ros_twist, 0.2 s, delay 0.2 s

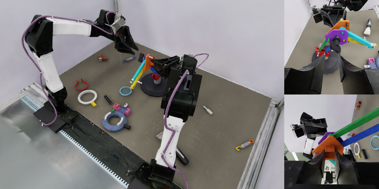R 378 -10 228, 24 97 0, 1 0 -100, 21. L 377 109 254, 15 -98 -15, -99 -13 -11, 32. Camera -230 -399 776, 54 42 -73, 60 -80 -1

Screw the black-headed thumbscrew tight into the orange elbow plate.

right_twist: {linear: {x: 0.000, y: 0.000, z: 0.000}, angular: {x: 0.00, y: 0.00, z: 0.00}}
right_gripper: {position: 0.001}
left_twist: {linear: {x: 0.018, y: 0.006, z: -0.029}, angular: {x: -0.19, y: 0.55, z: -0.08}}
left_gripper: {position: 0.032}
